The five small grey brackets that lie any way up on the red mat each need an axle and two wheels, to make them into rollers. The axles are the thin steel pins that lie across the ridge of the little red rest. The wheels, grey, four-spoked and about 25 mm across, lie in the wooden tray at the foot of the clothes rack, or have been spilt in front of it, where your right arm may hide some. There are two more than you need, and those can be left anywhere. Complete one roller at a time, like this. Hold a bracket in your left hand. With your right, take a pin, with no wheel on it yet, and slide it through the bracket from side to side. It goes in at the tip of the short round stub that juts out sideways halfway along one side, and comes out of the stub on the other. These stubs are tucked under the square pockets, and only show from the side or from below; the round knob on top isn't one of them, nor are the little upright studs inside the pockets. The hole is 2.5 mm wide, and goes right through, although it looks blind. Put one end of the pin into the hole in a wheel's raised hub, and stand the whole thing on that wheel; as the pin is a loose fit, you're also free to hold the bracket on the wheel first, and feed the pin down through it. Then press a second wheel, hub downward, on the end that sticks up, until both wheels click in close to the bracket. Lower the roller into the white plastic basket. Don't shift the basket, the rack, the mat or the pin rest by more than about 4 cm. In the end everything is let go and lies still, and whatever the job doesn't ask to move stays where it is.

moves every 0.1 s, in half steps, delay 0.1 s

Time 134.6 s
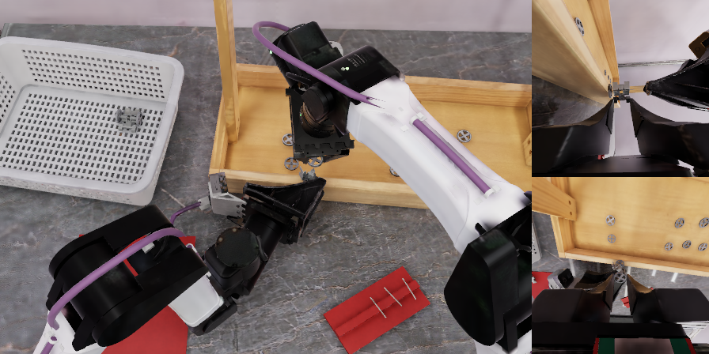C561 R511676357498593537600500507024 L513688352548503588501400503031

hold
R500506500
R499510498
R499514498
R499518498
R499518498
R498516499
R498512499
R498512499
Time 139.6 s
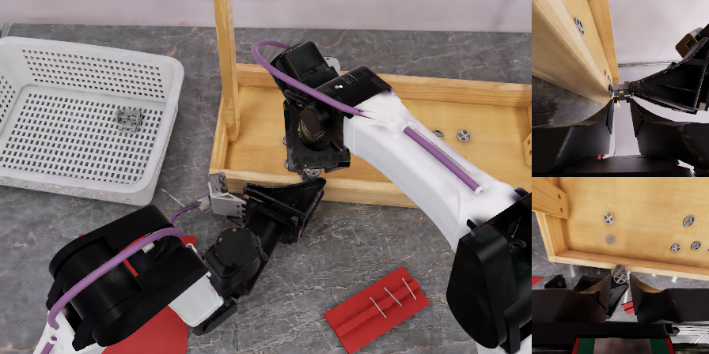C561 R511683357498593538600500506036 L513688352548503588501400503031

R498454501
R524478512 L499498496
R550508523 L496492493
R572534533493500496500 L495490489
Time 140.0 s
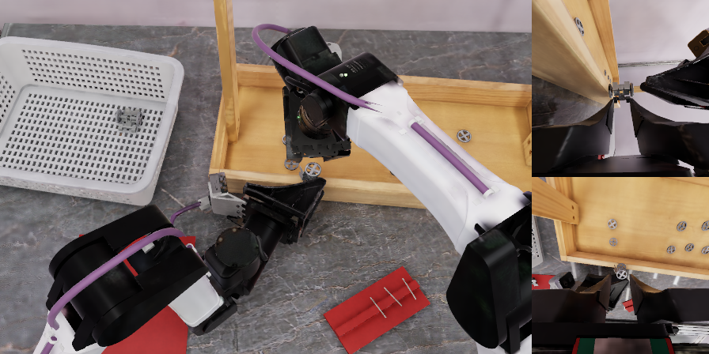C561 R510677359496592540600501507036 L513688352548503588501400503031

R568534532493500496500 L495490489
R567540537495498497500 L492486486
R560540541496494499500 L489480484
R563546546498492499500 L486476481
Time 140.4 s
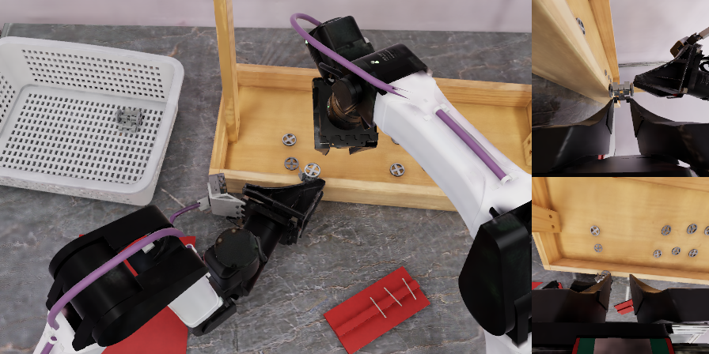C561 R521680364498592538600500504036 L513688351548504588501400504031

R549542538498492499500 L489476484
R558544541 L492448488500502508490
R559542543498494501500 L493424492498506515490
R567544549498494501500 L492404494499510523490
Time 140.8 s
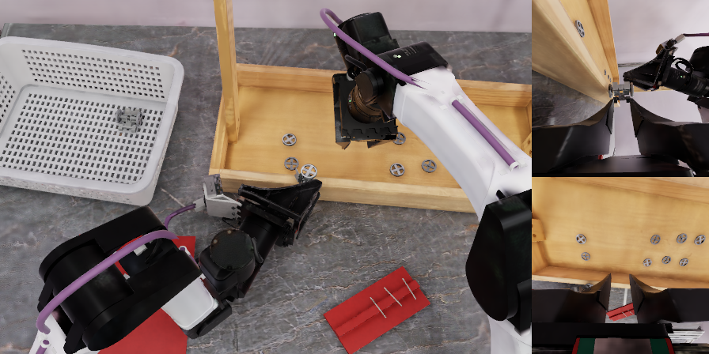C561 R530685369498593538600500505036 L512685350548504588502400504031

R556540542 L492424494499510523490
R559538543 L492452494494512531490
R554532549501494502500 L491474496490512538490
R563530559502494501500 L493464498490514543490
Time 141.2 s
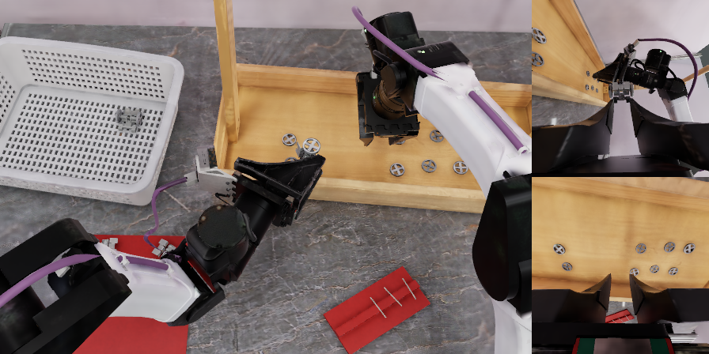C561 R540692374500594535600499504036 L511668350550504586506400501031

R546520551505494503500 L497456497494514531490
R549528548504496501500 L484446503497516532490
R545538545504494501500 L470460505493518540490
R536536544505494503500 L466478506491516540490
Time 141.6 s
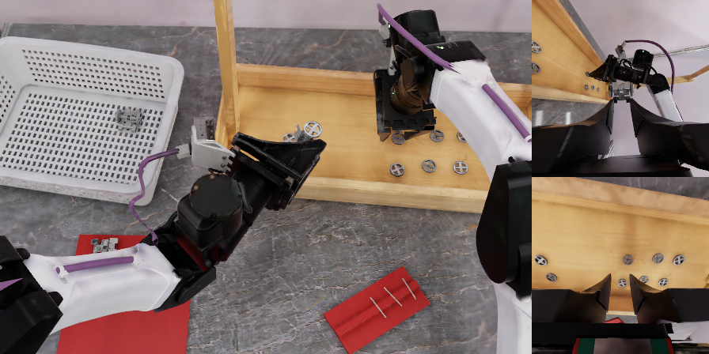C561 R548697380500594535600499504036 L510658352553511584518402501031

R520528534505494503500 L451480510493516540490
R514508525505496503500 L439494512495520539490
R504494522507496502500 L433512513493520540490
R501492518505496503500 L424514518492520538490
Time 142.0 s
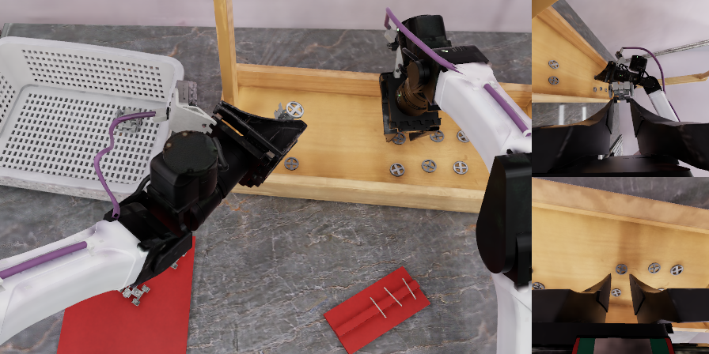C561 R551702382499594535600499505036 L502653356554521581533406502031

R503494516 L427506513496522535490
R502494514 L427500513497524534490
R501496512 L450496500499522525490
R505500509 L450494500499522523490
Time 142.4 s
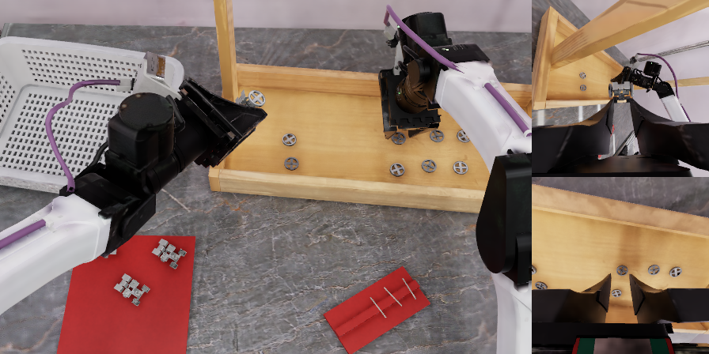C561 R551700384498593537600500507036 L489655363554532578547412503031

R504504505 L446496501497524526490
R504504501 L430492510498524528490
L444488508500518521490
L445498506499520523490
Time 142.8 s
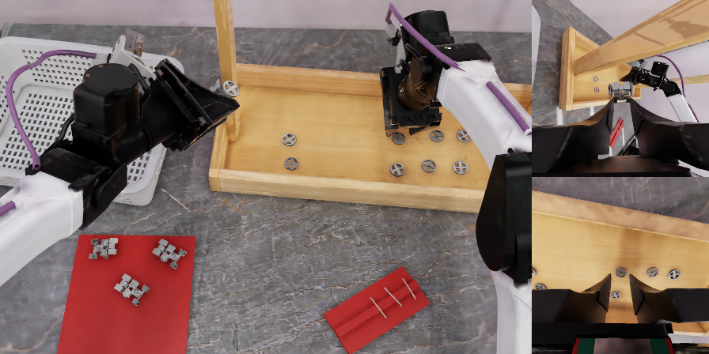C561 R551701385497593537600500507036 L479654367554538575556417501031

L446510501495522526490
L434510509494524529490
L445512510494518523490
L444522508492518523490
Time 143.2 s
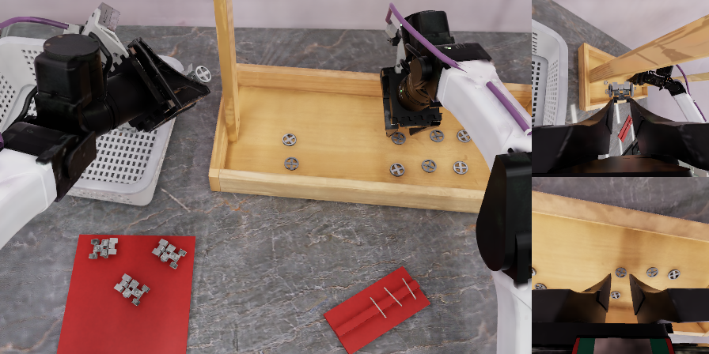C561 R551701385497593537600500507036 L470651372554542573564424496031

L447528505489522526490
L435524513489524528490
L446516507492518521490
L443518504492518523490
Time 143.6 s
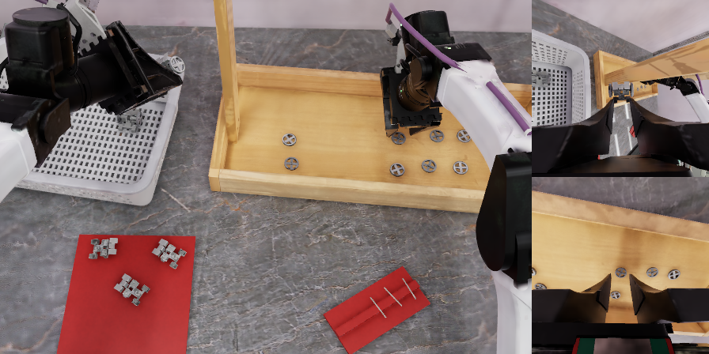C561 R551701385497593537600500507036 L458652378551549570573432494031

L444522500490522524490
L432518511489524526490
L445518506491518519490
L442522500489518520490
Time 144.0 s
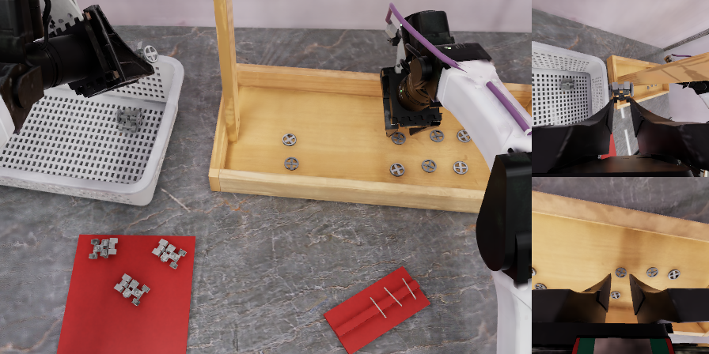C561 R551701385497593537600500507036 L450652382550554568579440490031

L447524497488522522490
L434516509488524524490
L449516503490518517490
L443522496487518518490
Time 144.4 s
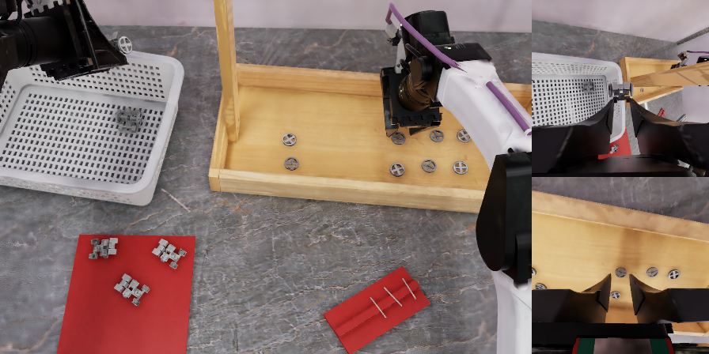C561 R551701385497593537600500507036 L440653387546560565585450486031

L444524493485520521490
L435518506488522522490
L431540506487522527490
L432564497486522529490
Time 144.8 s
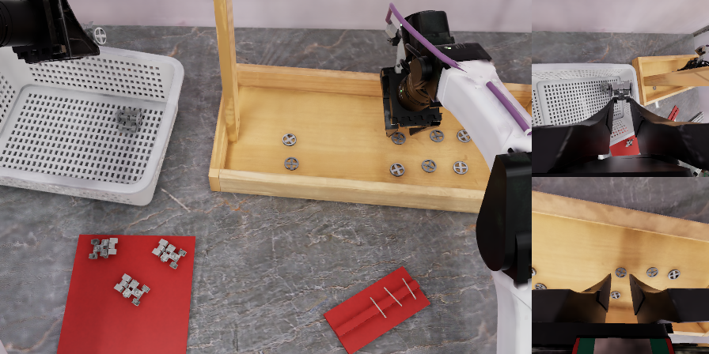C561 R551701385497593537600500507036 L430653392542566563590460481031

L456566486485520525490
L474582483485520525490
L482588482487518527490
L483594486491516528490
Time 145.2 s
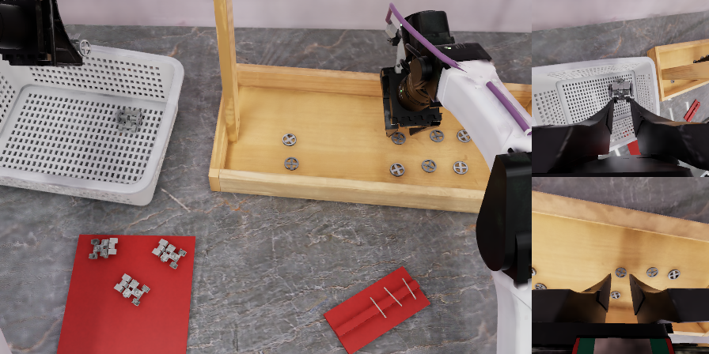C561 R551701385497593537600500507036 L423662393538573557592471475031

L488612487490516530490
L487616491492516529490
L491610496494516531490
L498580499499514523490
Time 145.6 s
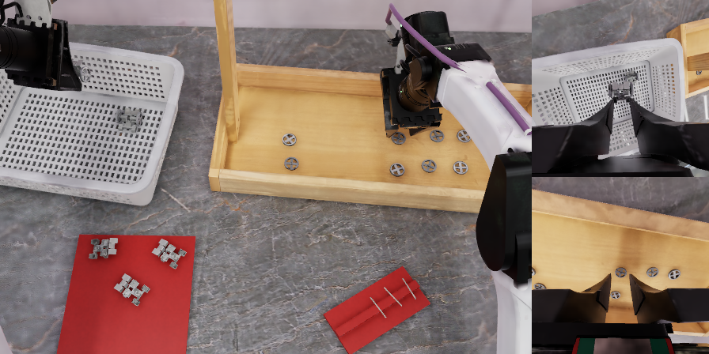C561 R551701385497593537600500507036 L420676392531579553594482471031

L499582498497514524490
L498580499499512523490
L497584497496512522490
L500582492493512519490
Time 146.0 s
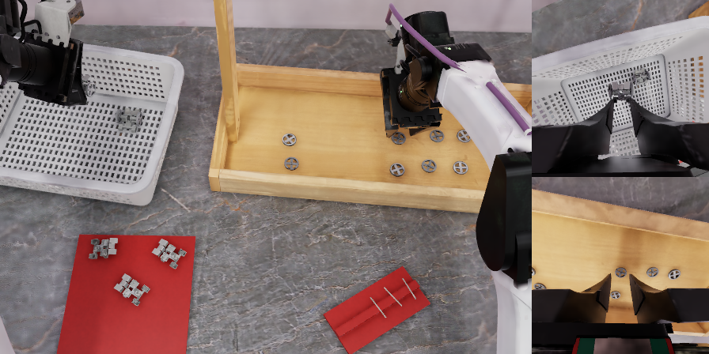C561 R551701385497593537600500507036 L419686393525582552594493466031

L500572492494508514490
L502560491494506508490
L504550491495504506490
L507546490494504502490
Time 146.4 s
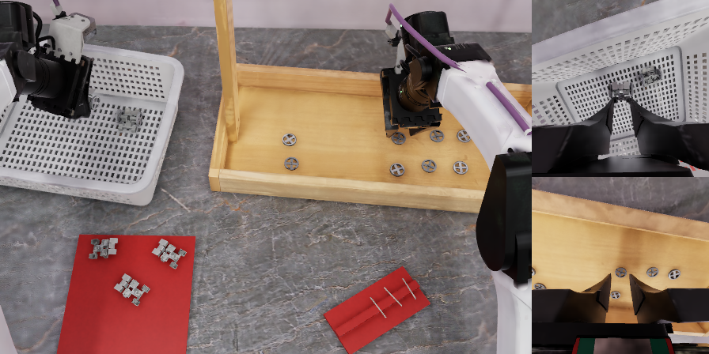C561 R551701385497593537600500507036 L418694393521583551593499463031

L508546485494504502490
L510546483492504500490
L508546483492504500490
L508544485492504500490
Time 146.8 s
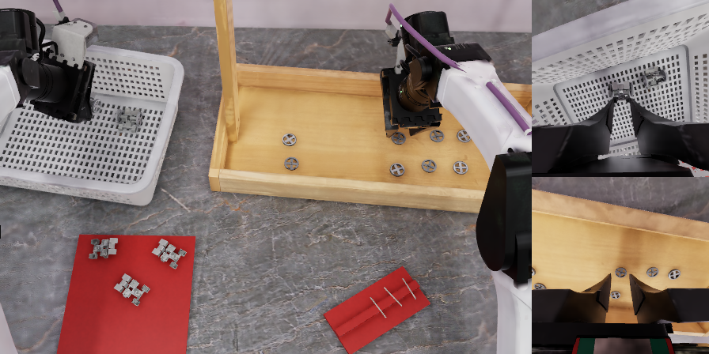C561 R551701385497593537600500507036 L418697393521583552593500463031

L510542483492504500490
L509536481490504501490
L509532481490504501490
L509528481492504500490
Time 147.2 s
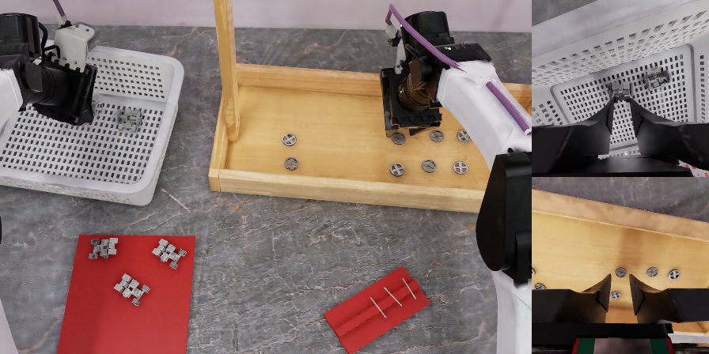C561 R551701385497593537600500507036 L418699394521583552593500463031

L509526481492502500490
L509524481492502500490
L509520481491502498490
L507514488494502500490
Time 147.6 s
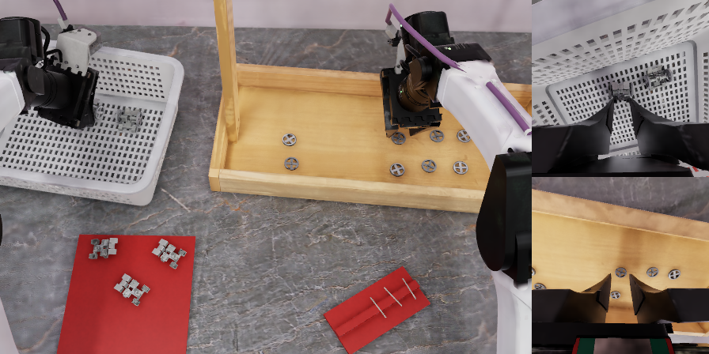C561 R551701385497593537600500507036 L418701393521583551593500462031

L504510491
L501510489
L502506491
L502504491
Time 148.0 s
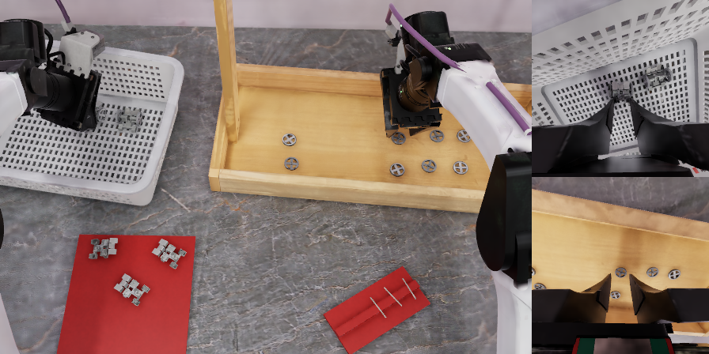C561 R551701385497593537600500507036 L419703392521584550592500462031

L501500496
hold
hold
hold
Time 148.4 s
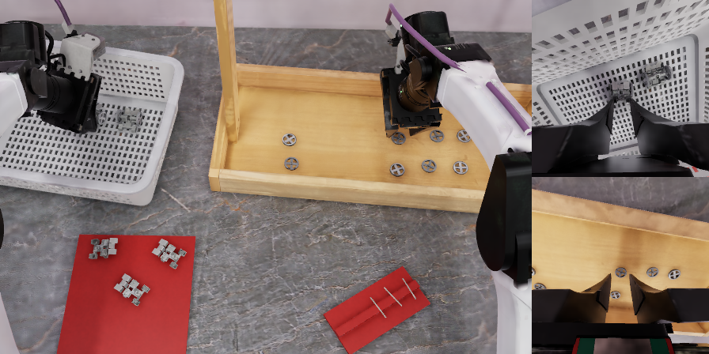C561 R551701385497593537600500507036 L419703391521585549592499462031

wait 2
R500500500 L501498502500500500524
R500502500 L501498502500500500524
R500504500 L501498502500500500522
R501506502
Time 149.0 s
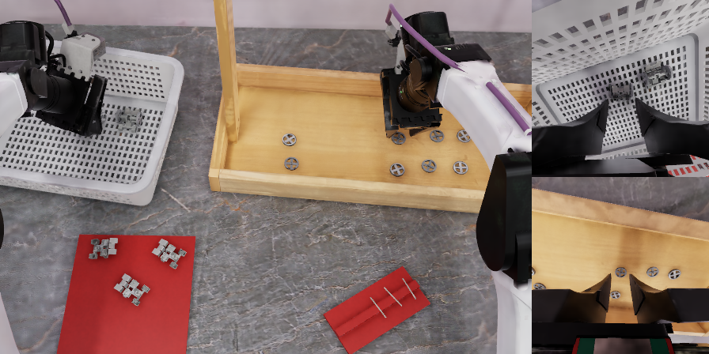C561 R551701384497593536600500507036 L419703391521585548592499462053

R499506502 L501484502
R499506504 L499472504
R500506506 L499458504
R500506508 L498442509
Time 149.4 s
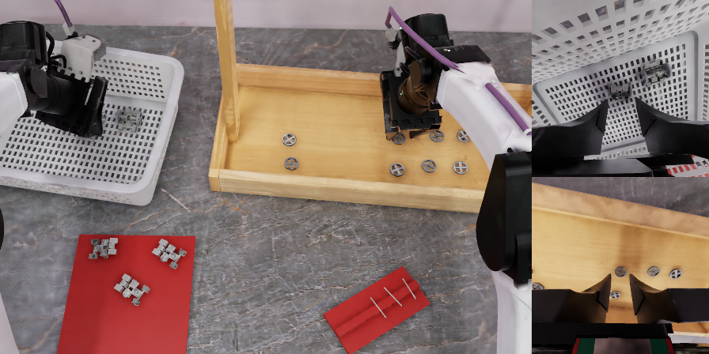C561 R551702384497594535600500507036 L419703390521586547592498462053

R498506507 L500420506504490499500
R500508506 L502402499504482499500
R500508506 L503384497504474499500
R500506508 L505366494504468499495
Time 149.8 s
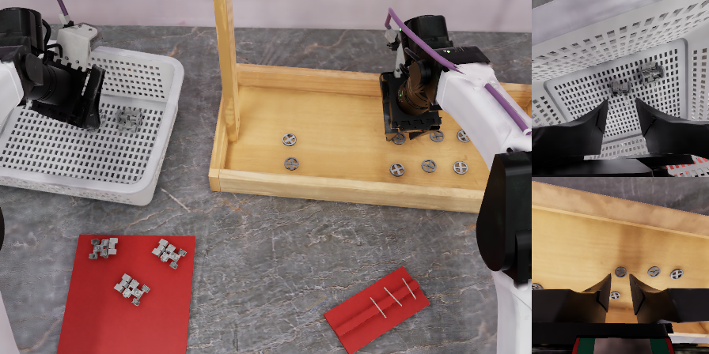C561 R551703383497594535600500507036 L419697391520587546593497464053

R498504509 L503350495506464500495
R499504511 L500348492506462500500
R498506509 L508362471504456501500
R500508508 L515378452502452499500
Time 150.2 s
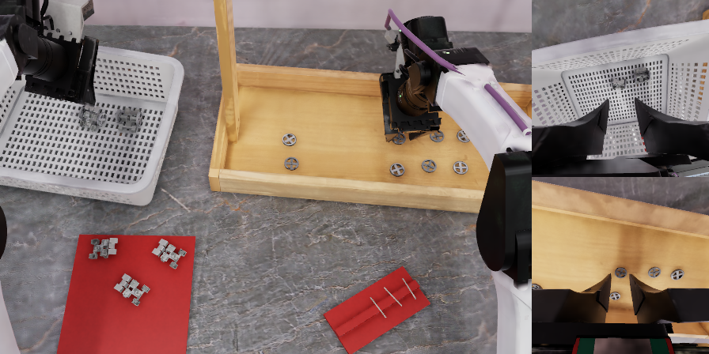C561 R551703384497593536600500507036 L420682392513586549597498477049

R500508506 L516404449500460500500
R500508506 L524424441502460499500
R500508506 L528444433504460499500
R500510506 L532456424504458499500
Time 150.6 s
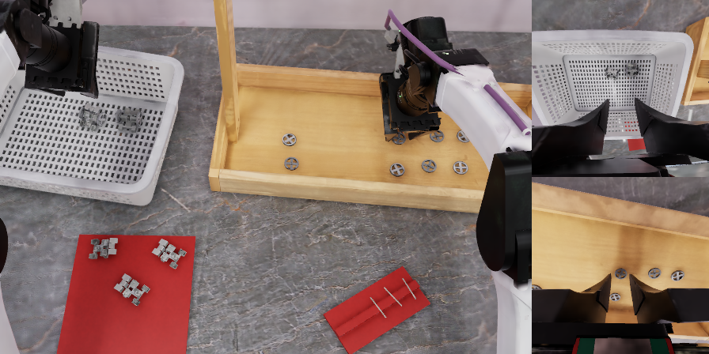C561 R551703384497593536600500507036 L425672385505588548600498492049

R501510504 L538462422506458500500
R501510502 L538460431510458499500
R502510499 L538466431510456499500
R502510499 L537468433511456501500
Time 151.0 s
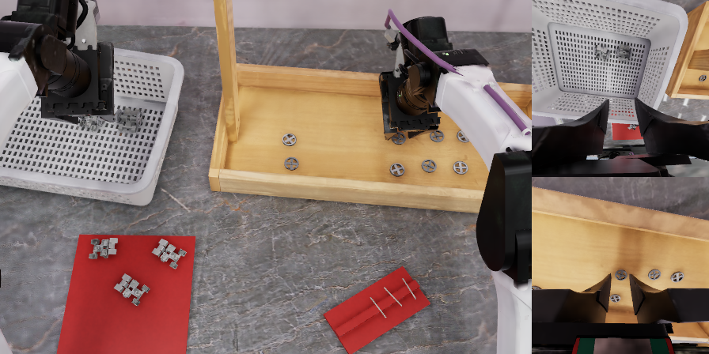C561 R551703385497593537600500507036 L433671372498589545600499507049

R502508499 L535470434511454501500
R502510499 L534472432511454501500
R502508499 L532476426508452500500
R501508498 L531478422506452500500
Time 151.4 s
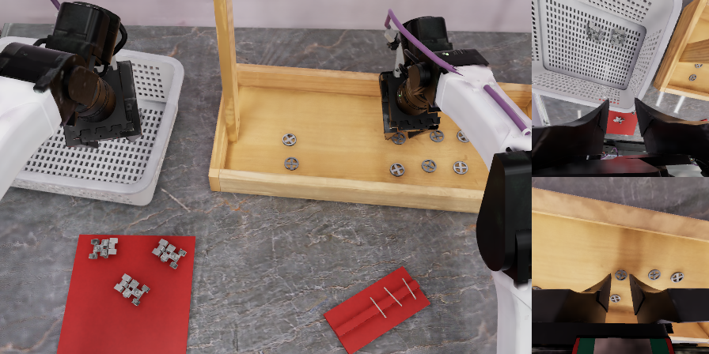C561 R551703385497593537600500507036 L441669361491589545598499521049

R501508498 L529480421504452501500
R501508498 L528482419505452503500
R502508499 L525484415505452503500
R502508499 L523486414505450503500
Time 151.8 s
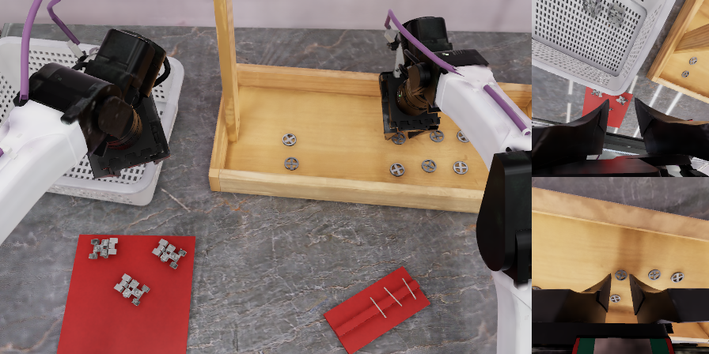C561 R551703385497593537600500507036 L450668350484589543593499536049

R502508499 L521494415503448503500
R500508500 L518500418504446505500
R500506500 L509506431504450505500
R500506500 L497530447504450507500
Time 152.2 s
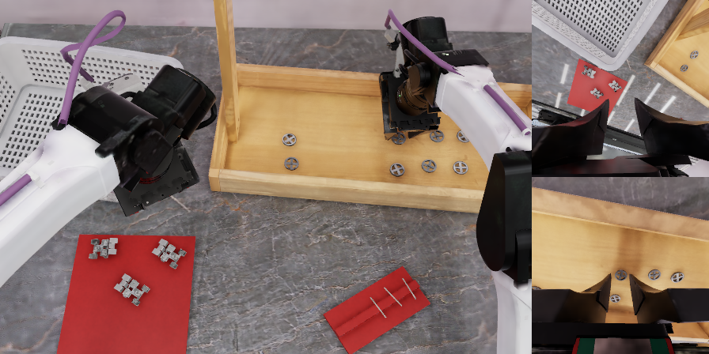C561 R551703385497593537600500507036 L458669337478590538586499551049

R500506500 L487554462504450507500
R500506500 L482562474504454507500
R500504500 L481572485504456507500
L488578495506458507500
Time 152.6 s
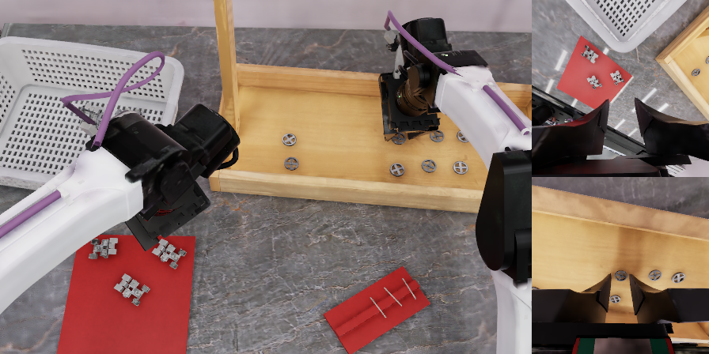C561 R551704385497593537600500507036 L459676330470590531575501567049

L490582503506460507500
L492564507508470506500
L492552509509474504500
L492542509509476504500
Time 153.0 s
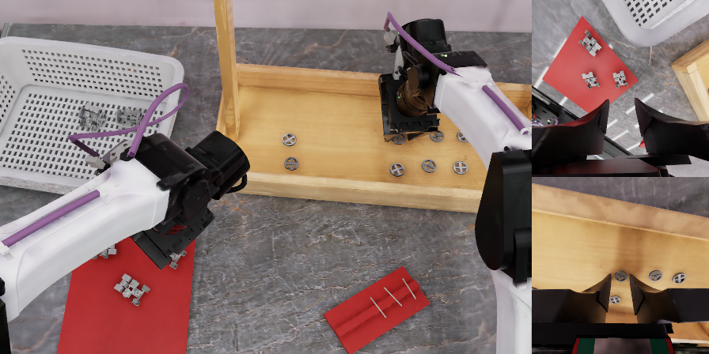C561 R551705384497593536600500507036 L458688328464590525563504577049

L490540507507478504500
L488540503506482507500
L487534500506484507500
L487528500506486507500
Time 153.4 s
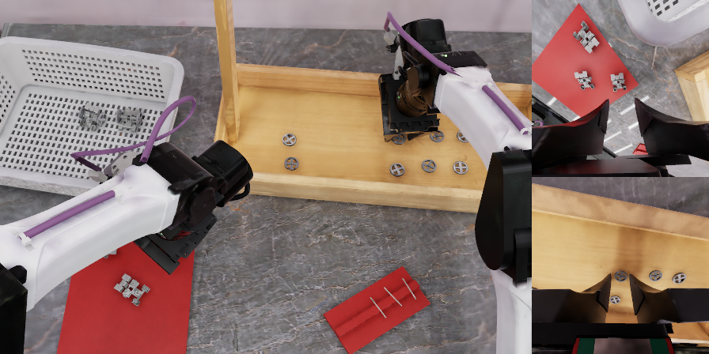C561 R551705384497593536600500507036 L459694328463590523557502582049

L488522501504488507500
L486522502504488507500
L484524501502488508500
L483522499502490508500
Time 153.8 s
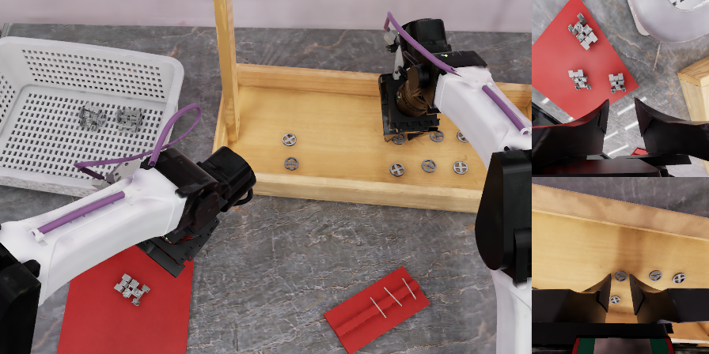C561 R551705385497593537600500507036 L459697328463590523553501585049

L482516497502492508500
L482512497502494508500
L482506497502494508500
L482504497502496508500
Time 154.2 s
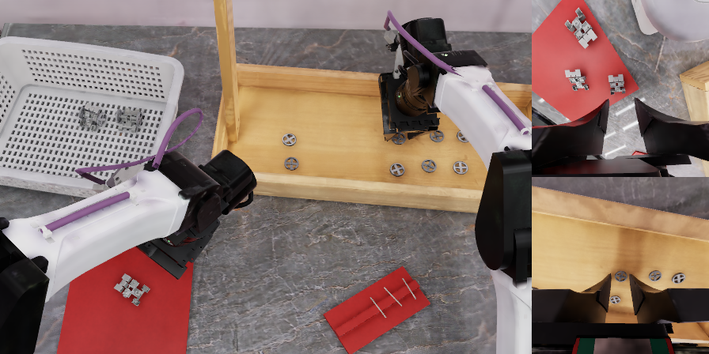C561 R551704385497593537600500507036 L459699328463590522551500586049

L482504497502496508500
L482504497500496508500
L483502499502496508500
L487500500502498506500
